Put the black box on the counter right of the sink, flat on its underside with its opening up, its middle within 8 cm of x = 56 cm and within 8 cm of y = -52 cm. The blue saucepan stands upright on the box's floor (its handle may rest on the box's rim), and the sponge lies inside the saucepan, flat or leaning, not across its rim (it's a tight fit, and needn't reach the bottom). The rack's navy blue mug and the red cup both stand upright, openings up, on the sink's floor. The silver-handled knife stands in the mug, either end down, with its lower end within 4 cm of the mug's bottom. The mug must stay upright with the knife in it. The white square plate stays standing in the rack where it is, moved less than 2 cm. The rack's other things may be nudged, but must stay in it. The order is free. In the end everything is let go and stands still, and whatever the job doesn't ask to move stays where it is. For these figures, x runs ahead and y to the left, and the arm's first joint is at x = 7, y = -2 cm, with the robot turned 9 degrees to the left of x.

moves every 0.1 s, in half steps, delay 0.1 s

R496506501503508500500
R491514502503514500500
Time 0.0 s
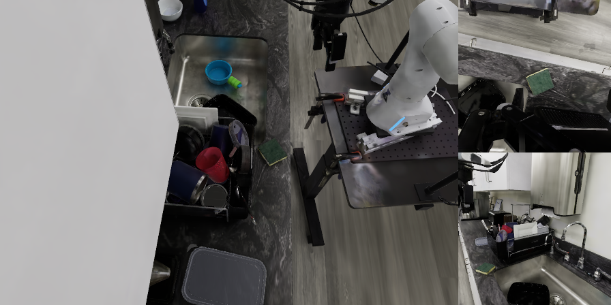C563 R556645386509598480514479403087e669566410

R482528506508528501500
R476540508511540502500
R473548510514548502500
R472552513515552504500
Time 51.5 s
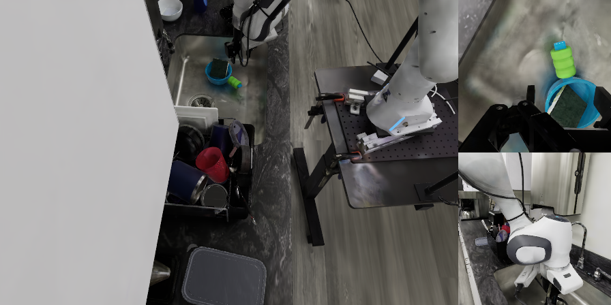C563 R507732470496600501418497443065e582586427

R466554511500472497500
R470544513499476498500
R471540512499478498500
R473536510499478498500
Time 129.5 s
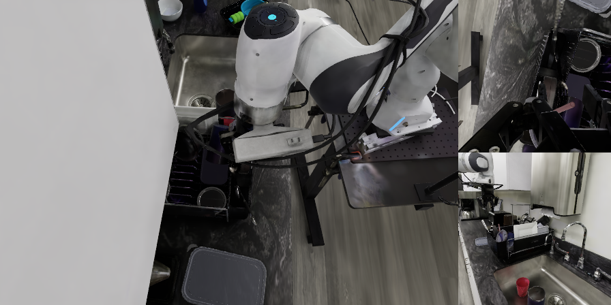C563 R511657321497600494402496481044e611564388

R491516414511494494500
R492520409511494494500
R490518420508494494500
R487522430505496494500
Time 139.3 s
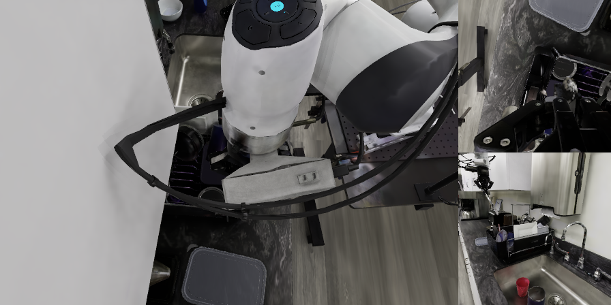C563 R506629307499600503402499480010e601572378

R506500578492496496490
R504500582492496499490
R502500583492496499490
R498502591490494500490
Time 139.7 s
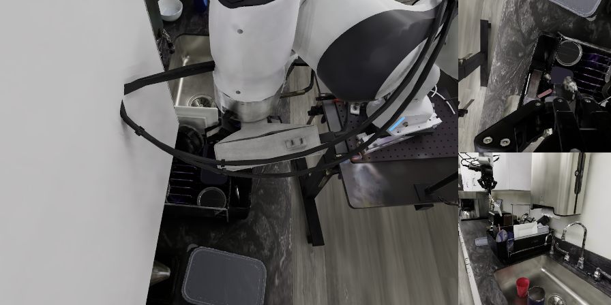C563 R504628319501600503402501481009e603569382

R500502573490494500490
R499502576491494502490
R499502578491496502490
R496504588490496503490
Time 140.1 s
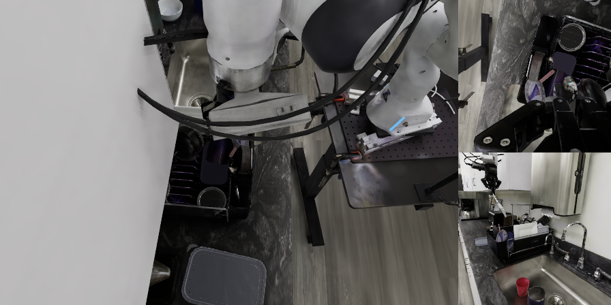C563 R502628329501600503402502481009e606567386

R498504571490496503490
R498506574488496501490
R500510577488496501490
R496514585490496503490
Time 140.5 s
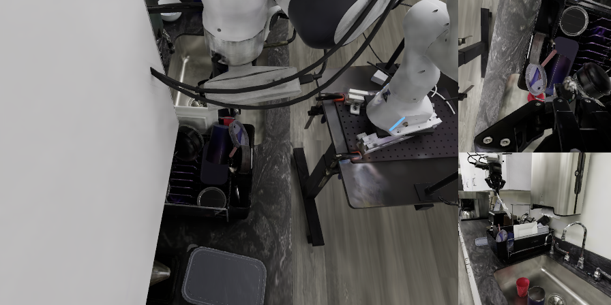C563 R501629341502600502402502481009e608565390

R499512568490496503490
R500518570490496503490
R501524572487496502490
R500530580487496502490
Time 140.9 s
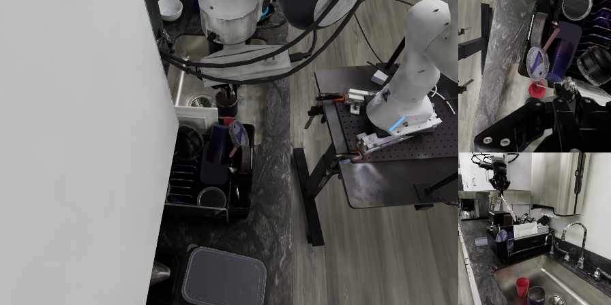C563 R499631354502600501402502482009e610564393

R502526566488496504490
R503532568488498504490
R505536566488498504490
R505544574487498502490
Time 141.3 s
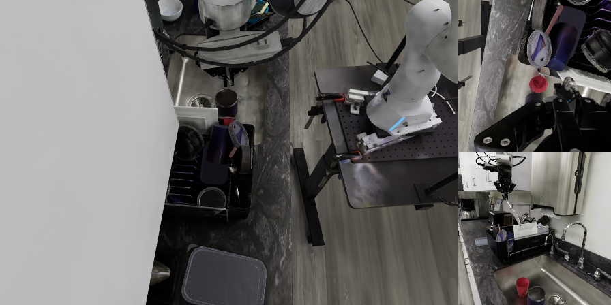C563 R497635364503600500402502483009e611563395

R504536559488498504490
R504542559488498504490
R506548558486500505490
R505556564485500504490
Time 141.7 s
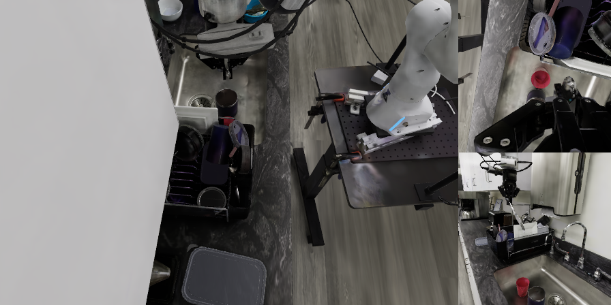C563 R497642374503600497401503484009e612563398

R507546552486500505490
R507550552486500505490
R507556550486500505490
R508564554485500504490
